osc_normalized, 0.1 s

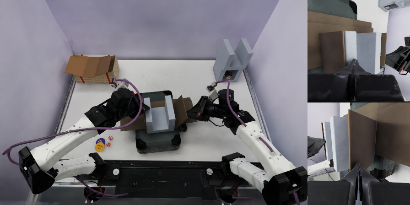R 214 -114 205, 47 75 -47, 6 -56 -83, 0. L 226 68 242, 68 -48 -55, 7 -71 70, 0. Camera -203 21 949, 54 2 -84, 0 -100 -2

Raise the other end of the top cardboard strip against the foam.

[-0.007, 0.070, 0.000, -0.004, 0.005, 0.030, 1.00, -0.003, -0.003, 0.000, 0.000, 0.000, 0.000, 1.00]
